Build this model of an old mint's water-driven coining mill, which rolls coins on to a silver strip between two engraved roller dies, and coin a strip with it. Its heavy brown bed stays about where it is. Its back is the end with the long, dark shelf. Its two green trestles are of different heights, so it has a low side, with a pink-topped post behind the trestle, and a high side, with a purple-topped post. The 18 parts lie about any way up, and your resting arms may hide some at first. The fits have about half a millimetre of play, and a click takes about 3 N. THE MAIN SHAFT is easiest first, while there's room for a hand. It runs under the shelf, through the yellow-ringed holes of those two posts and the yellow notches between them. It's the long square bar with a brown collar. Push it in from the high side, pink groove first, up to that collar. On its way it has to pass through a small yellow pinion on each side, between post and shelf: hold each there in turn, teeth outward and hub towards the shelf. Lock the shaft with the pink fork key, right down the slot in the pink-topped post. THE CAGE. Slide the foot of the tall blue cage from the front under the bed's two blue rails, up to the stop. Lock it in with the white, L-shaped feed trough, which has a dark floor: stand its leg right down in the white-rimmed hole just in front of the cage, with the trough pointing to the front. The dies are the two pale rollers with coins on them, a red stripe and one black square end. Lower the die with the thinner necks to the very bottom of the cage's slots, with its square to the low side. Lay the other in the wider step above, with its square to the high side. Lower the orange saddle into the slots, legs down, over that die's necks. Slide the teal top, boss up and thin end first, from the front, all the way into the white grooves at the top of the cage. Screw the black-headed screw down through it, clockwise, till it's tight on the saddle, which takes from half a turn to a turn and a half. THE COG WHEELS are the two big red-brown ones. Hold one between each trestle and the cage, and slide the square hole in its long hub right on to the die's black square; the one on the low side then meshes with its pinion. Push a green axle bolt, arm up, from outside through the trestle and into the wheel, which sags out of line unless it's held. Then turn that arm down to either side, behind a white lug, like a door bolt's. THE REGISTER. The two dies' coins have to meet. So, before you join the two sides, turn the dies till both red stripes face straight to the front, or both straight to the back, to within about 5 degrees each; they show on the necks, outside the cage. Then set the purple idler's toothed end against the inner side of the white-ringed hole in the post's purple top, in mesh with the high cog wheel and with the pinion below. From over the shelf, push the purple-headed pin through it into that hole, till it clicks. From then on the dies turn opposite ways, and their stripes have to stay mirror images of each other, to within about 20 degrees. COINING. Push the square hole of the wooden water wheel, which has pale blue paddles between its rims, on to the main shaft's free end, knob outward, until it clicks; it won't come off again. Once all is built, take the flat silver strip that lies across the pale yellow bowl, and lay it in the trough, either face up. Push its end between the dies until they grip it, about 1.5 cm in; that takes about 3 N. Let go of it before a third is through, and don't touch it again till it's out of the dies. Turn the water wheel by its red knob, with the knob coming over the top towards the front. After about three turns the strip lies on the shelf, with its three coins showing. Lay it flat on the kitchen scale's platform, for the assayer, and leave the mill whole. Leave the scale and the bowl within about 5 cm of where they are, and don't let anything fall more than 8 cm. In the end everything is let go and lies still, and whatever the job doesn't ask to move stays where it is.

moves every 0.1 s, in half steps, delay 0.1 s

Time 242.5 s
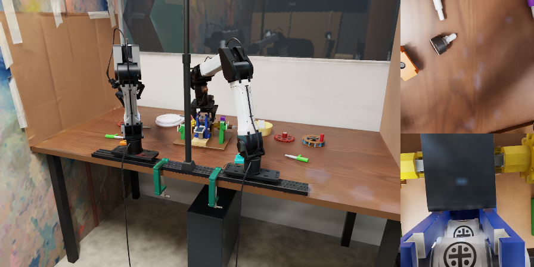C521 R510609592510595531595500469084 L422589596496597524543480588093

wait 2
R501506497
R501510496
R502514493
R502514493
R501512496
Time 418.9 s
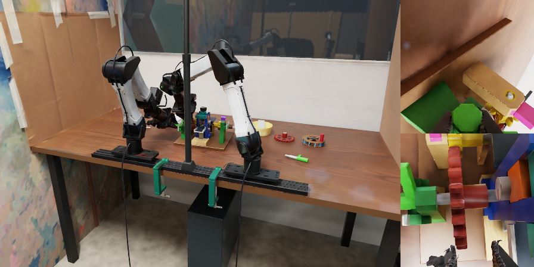C521 R492606586521585549595496468021 L475621604559562552517428567017

R465386472498482518500 L503498497
R468418477497484516500 L503498497
R471426472495484517500 L503498497
R473424465492482513500 L503498497
R468410458491480516500 L503498497
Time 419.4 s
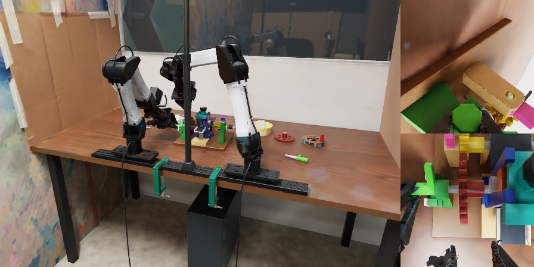C521 R490591581514587548597498475021 L475621604559562552517428567017

R469420468496482518500 L503498497
R485418469495486521500 L503498497
R500418466490486519500 L503498497
R504418469490488520500 L503498497
R526426478496496523500 L503500497494500500490
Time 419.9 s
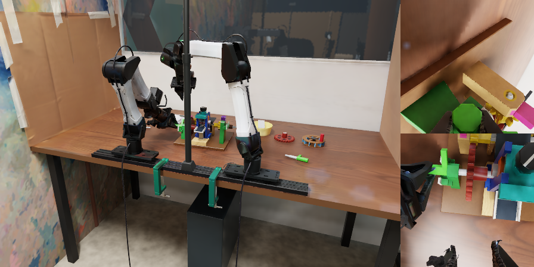C521 R488577575505590544599502484021 L475621604559562552517428567017

R552442485496506523500 L501502497488498502490
R555458488495508517500 L501500497489498504490
R567484491494514513508 L501500497484498504490
R572508493493516509508 L501502497481498505490
R583516500493522509500 L503500501481500505490
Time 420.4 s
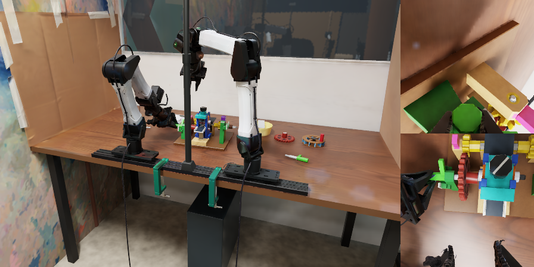C521 R499567574498589545597513479026 L474621604556568547519434572017

R555508499495516508500 L503498501486500503490
R555508499497518510500 L501500502486500503490
R561516504497522510500 L500500500482500504490
R579522506496528508500 L500500500479500506490
R556514501498520507500 L501500502486500503490
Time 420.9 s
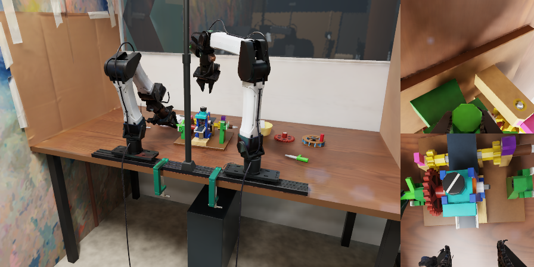C521 R514570576503589545593514465028 L474621604553575538521444580017

R554516502498522507508 L501500502485498501490
R562520505499526509508 L500500500482498502490
R578526510498532507500 L500500500478498504490
R556518503498524507500 L501500502484498502490
R555518504498524507500 L498500501484498502490
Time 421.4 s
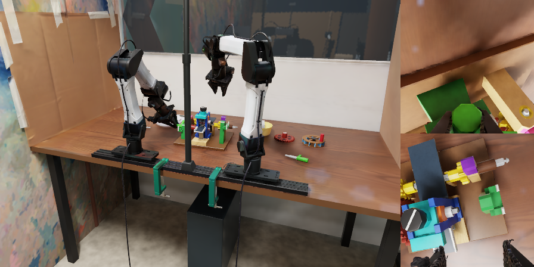C521 R528574579510589545585515450035 L474621604550581529523455586017

R562522507498526507500 L498500501480498503490
R578528510498532507500 L498500501478498504490
R553522504498524507500 L498500501484498502490
R551522505498522507508 L498500501484498502490
R558526509498524507508 L498500501480498503490
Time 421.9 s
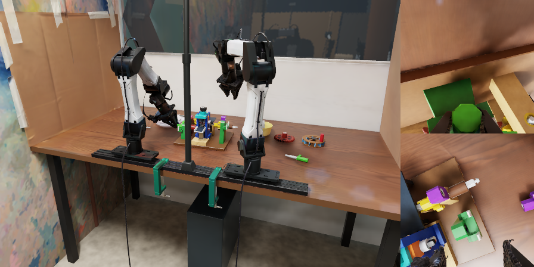C521 R541578582517589543576516437037 L474621604548586519524466591017

R574532511498530505500 L498502501478498504490
R551528505496520506500 L498500501484498504490
R550532508496520506505 L498500501484498504490
R560540512493522505505 L498502501481498505490
R573550514491526505500 L498502501479498506490
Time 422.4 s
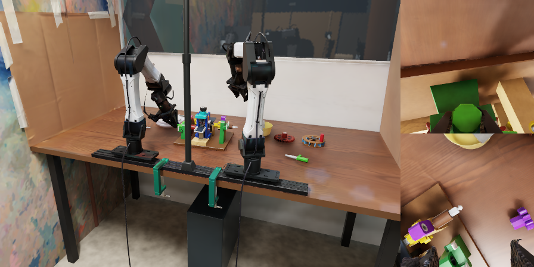C521 R554580585523588542565518426046 L474621604545589508525479595017

R550546509491518505500 L498502501484498504490
R548546510489514506500 L498502501486498503490
R554546514489514506500 L498502501484498504490
R570552517489518504500 L498502501482498502490
R548542515491512505500 L498502501486498503490
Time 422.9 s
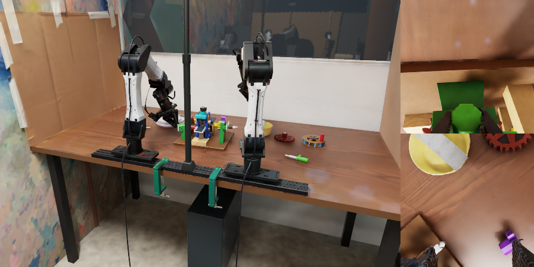C521 R568587588529589535553515417047 L474621603541591498525490596017

R546538515491508505500 L498502501490500502490
R554536521491508505500 L498502501490500502490
R567542527489510506500 L498502501490498502490
R547528525494506506500 L498502501492498501490
R544526529496502508500
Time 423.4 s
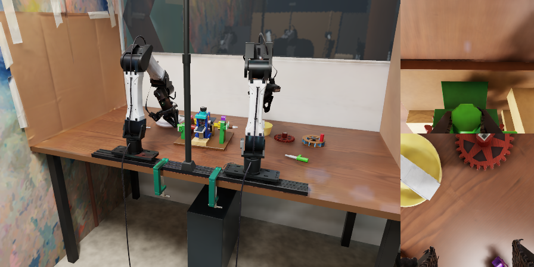C521 R581595590532591525545509411047 L474621603540591492525497597017

R552526532496500508500
R567536538493500509500
R546532528493498509500
R542536527493496509500
R546538532493494511500
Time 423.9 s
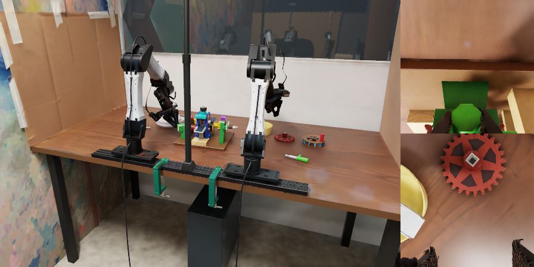C521 R593602594532593519543504410047 L474621603540591492525498597017

R560548536491494512500
R543542525493494509500
R533542522493492511500
R526536525497492510500
R527538527497492510500
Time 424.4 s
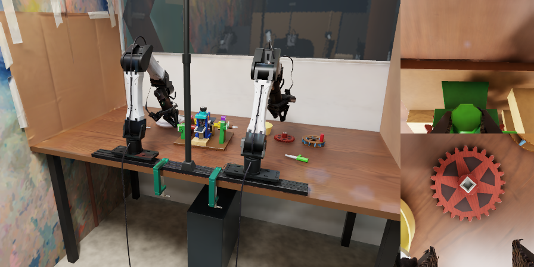C521 R602609597529595514544500410047 L474621603540591492525498597017

R525540521497494510500
R520534520499496509500
R516528520501496508500
R512524517503498508500
R510524516503498508500
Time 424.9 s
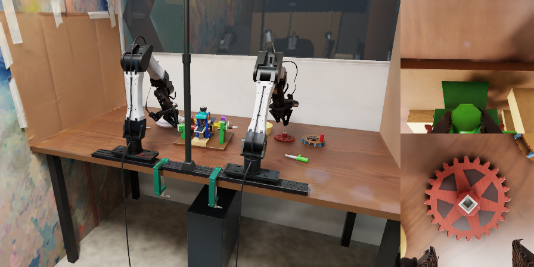C521 R607616599527596512547498412047 L474621603540591492525498597017

R507524514501500508500
R507526512501500508500
R507528514501500508500
R507520512503500508500
R504516511503500508500
